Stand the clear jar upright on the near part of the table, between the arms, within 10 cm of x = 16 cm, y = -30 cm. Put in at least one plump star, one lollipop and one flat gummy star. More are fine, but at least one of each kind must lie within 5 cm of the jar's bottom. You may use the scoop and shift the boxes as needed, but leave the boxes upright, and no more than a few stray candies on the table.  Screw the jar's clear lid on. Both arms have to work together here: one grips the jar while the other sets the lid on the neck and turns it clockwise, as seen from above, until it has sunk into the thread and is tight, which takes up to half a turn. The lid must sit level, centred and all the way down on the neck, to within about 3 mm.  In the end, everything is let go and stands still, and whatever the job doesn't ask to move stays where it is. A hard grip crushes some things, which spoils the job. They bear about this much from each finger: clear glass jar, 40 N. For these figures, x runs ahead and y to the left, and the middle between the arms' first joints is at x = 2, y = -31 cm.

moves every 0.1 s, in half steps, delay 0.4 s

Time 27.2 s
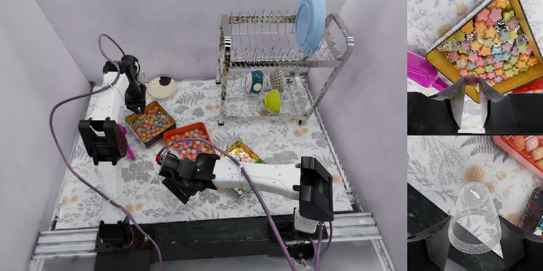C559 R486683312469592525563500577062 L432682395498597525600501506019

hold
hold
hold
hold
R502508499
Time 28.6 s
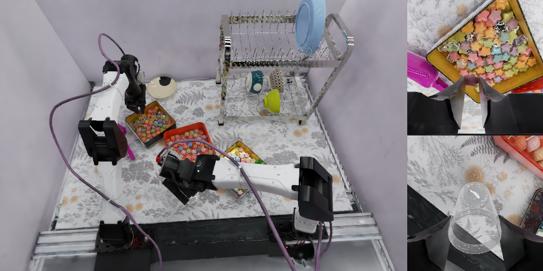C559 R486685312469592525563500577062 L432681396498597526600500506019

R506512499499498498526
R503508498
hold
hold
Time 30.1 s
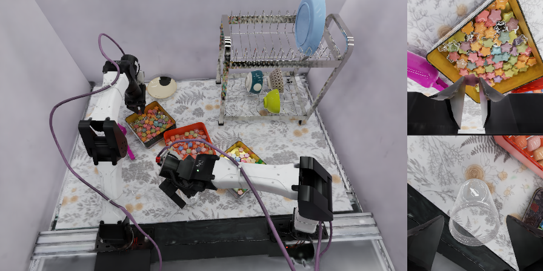C559 R485682312469592525563500578091 L432681396498597526600500506019

R598452543492504491474 L542456444504506500490
R595462540494500494479 L553438435511508499490
R595476538494498494490 L566434426513508499490
R574488520493498492500 L555446450513506499490
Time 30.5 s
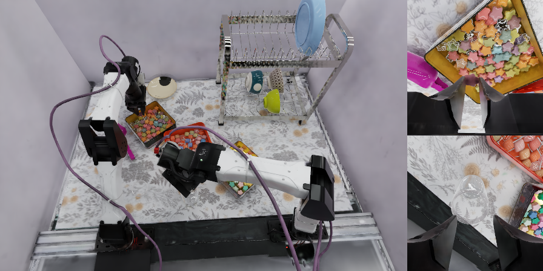C559 R489672315470593524563500577051 L432684394498597523600501506019

R571506519492498491500 L553460451512504500490
R569516520492496491500 L550474446509504499490
R585528527492498491500 L556484424
R565512525 L545476442507504500490
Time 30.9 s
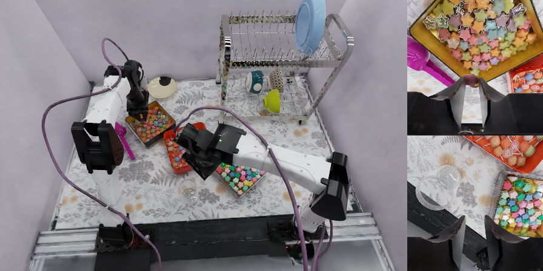C559 R501668323474594523566500575028 L437679384499597522600500503019

R553512525498498501500 L547466445512504500490
R544518525499496503500 L545470442512502500490
R556534530497498502500 L552478422505504501490
R553550532 L559476413505504501490
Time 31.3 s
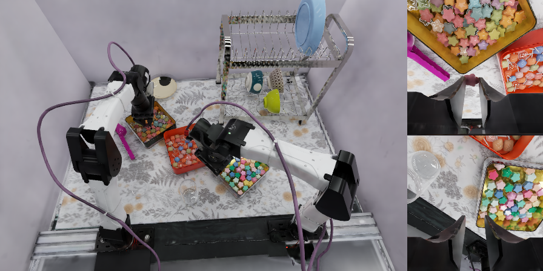C559 R513673327481596518567499574028 L444677375500597522600500500019

R536558528499498503500 L561472417507506500490
R520564519502496503500 L557476414507504500490
R504554516504496507500 L553478415507502500490
R496546514504498507500 L552482413505502501490
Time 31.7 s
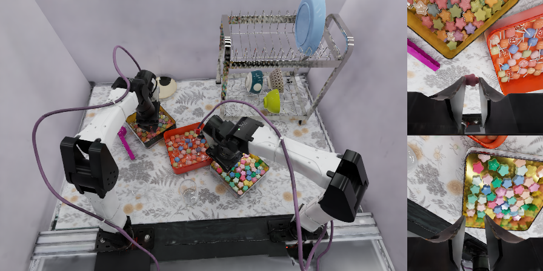C559 R521679331483597516567500574028 L451674367501597525600500496019

R492540514504498507500 L552484413505502501490
R491524512504498507500 L549486412
R492514509 L547488409501500502490
R495506507 L543488406501500502490
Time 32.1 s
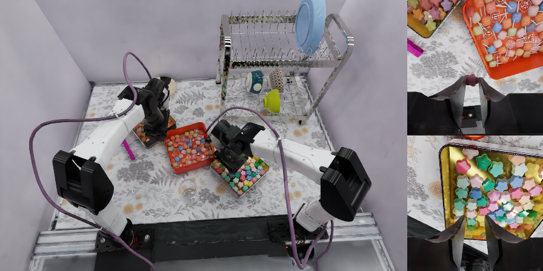C559 R527690333485598514567500574028 L461671355503596527600499491019

R496502505 L541492403499500503490
L537498400499500505490
L535500400499500505490
L530508404500498507490
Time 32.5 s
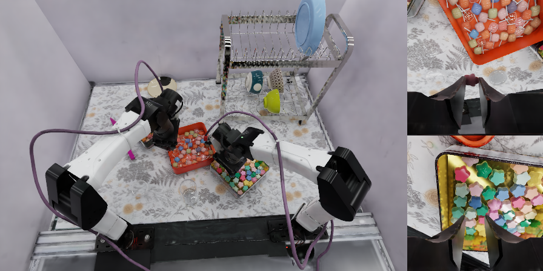C559 R526693334482597516566500575028 L471668344506595529599498487019

L524512413500498507490
L516514424501496506490
L509512439501496506490
L500510452501494506490
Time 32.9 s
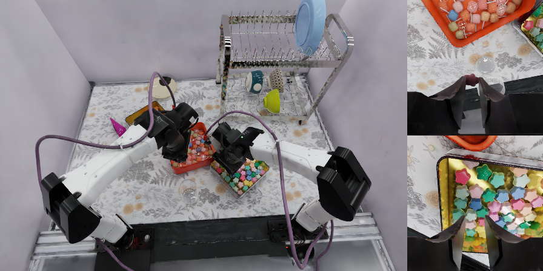C559 R525694334481597516566500575028 L480666331508595530598497483019

L496508461501494506490
L493510463501496506490
L489512465501498506490
L490512467501498506490
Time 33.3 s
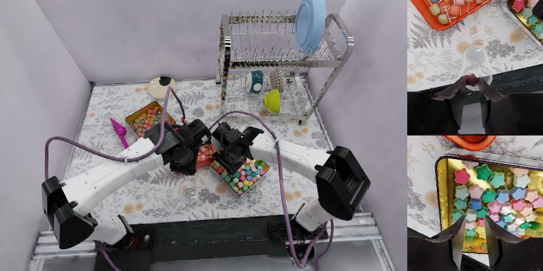C559 R526694334481597516566500575028 L486667322509595529598497481019

L489510469501498506490
L491508473503498505490
L490508471503498505490
L487508477504498507490
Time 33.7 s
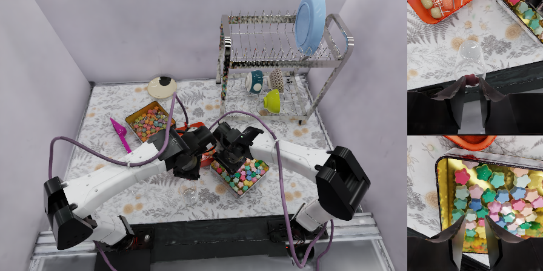C559 R526694334481597516566500575028 L488668318509595529598497481019

L485506481503498505490
L481506488503498505490
L480506489503498505490
L480506489503500505490
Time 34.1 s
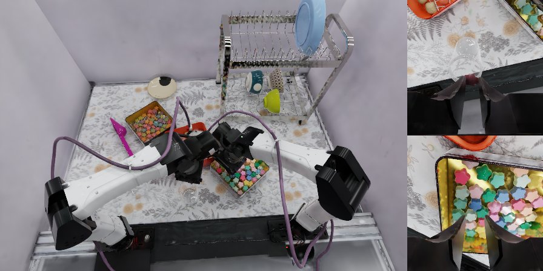C559 R526694334481597516566500575028 L490669315509595529598497481019

L480504489503500505490
L485502490
L492500493
L494502497
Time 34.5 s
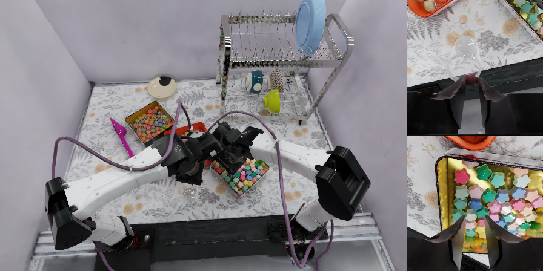C559 R526694334481597516566500575028 L490669315508595529598497481019

L495504499
L496504498
L497504499
L499502498
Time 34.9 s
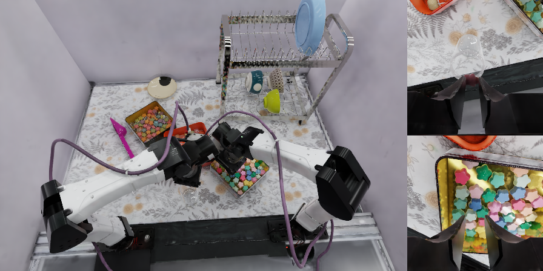C559 R526694334481597516566500575028 L488669314508595531598498481019

hold
hold
hold
hold
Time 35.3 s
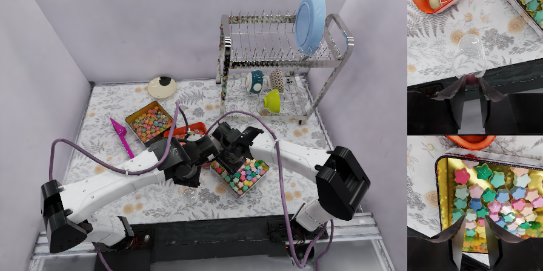C559 R526694334482597516566500575028 L488669314506595531598499481019

L497506502
L488514502
L490526503
L496534505
R504506500500492500500 L506534510503500494490
R508512502500484500500 L512536514505500493490
R508512502500484500500 L515522514506500490490
R506512499500488500500 L516508516506500490490
R502512496498494501500 L516496516506500490514
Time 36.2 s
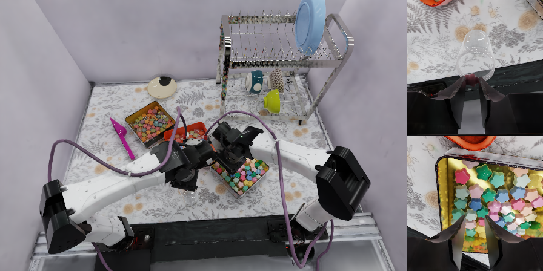C559 R526694334481597516566500575028 L485674312502596528598503481019

R501512495 L513492515504500491506
R500512493 L511494512505500493500
R501512495 L510494513505500493495
R501512495 L509494511503500494500
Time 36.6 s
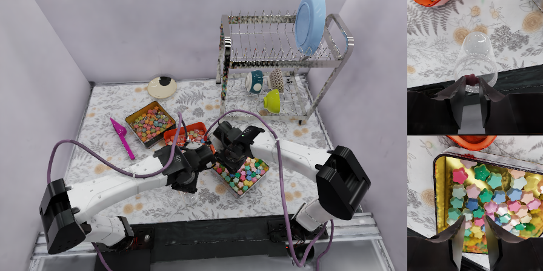C559 R526694335481597515562500579028 L485679312503596528598503481020

R502510496 L505494509
R502504499 L502498503
R498514501
R498528501
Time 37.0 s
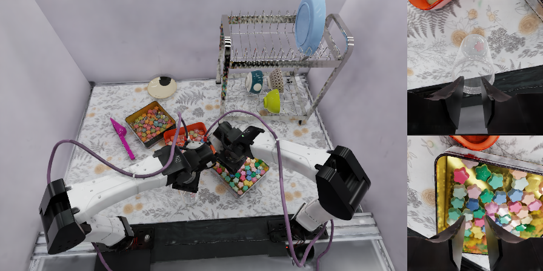C559 R526694335481597514561500579028 L486678313504595530598501482025

R500540500 L500474500
R498546501 L500450500
R496542505 L502434524498496501500
R492536507 L499428547497490502500
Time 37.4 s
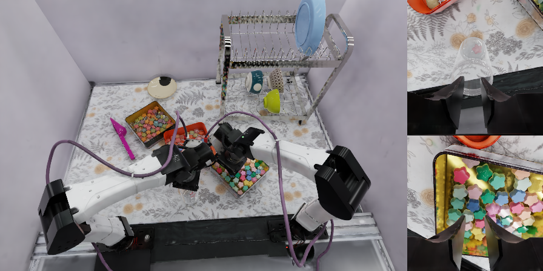C559 R527696334480597514561501579028 L486678314506595531598500482024

R492530507 L493444557494488506500
R494518506 L490478563490486510500
R496510505 L491500565487486510500
R495504503 L494508575487486510500
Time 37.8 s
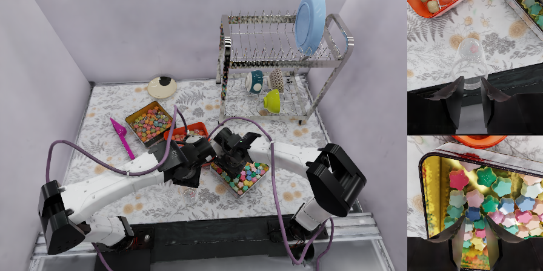C559 R527703334481597513561501579028 L488671316509594533598497483024

R497504502 L498508552488490507500
R495504503 L501512555491490505500
R495504503 L504518555490490503500
R496504505 L505522573490486503500
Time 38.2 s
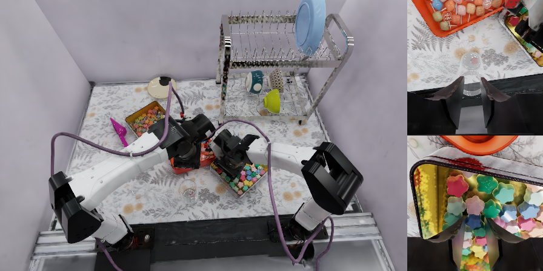C559 R527705334481597513561501579028 L488666328505594532600497492024

R497504502 L503522558493488504500
R497504502 L502528556492488502500
R497504502 L505528557492488502500
R497504502 L511530579494484501500
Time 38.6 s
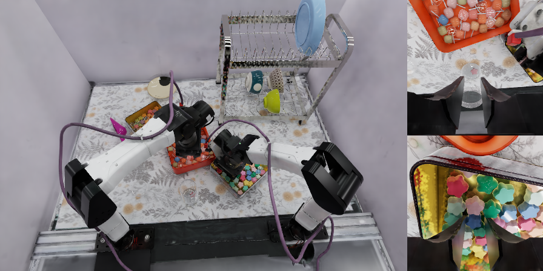C559 R527705334481597513561501579028 L488667339502595530600498499024

R497504502 L508528562494488501500
R497504502502500499482 L504536555492488502500
R497504502503500501482 L506536554494488501500
R496504500500500500486 L510538575495484499500
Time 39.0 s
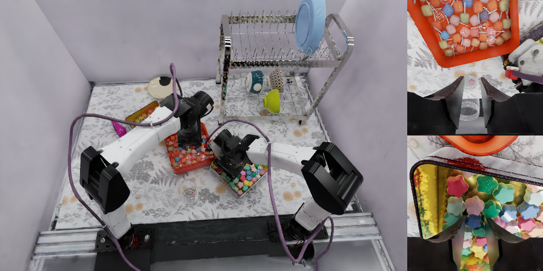C559 R527705334481597513561501579028 L488671349499596528600499506024

R499504498500500500490 L507536556494486501500
R499504498500500500490 L504556539493488500500
R499504498500500500490 L502568524494490501500
R497504499 L507576524495490499500
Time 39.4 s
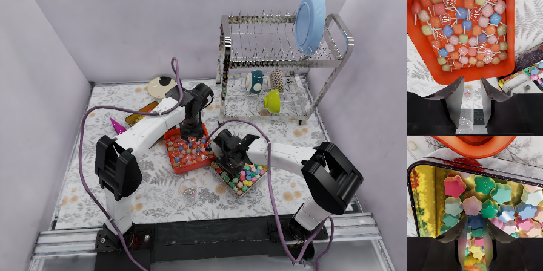C559 R527705335481597515561500579020 L489675359497596527599499512024

R499476498 L505594520496490500500
R499448498 L504602511494490501500
R499424498 L505576504496492500500
R498404497 L508546507499494498500
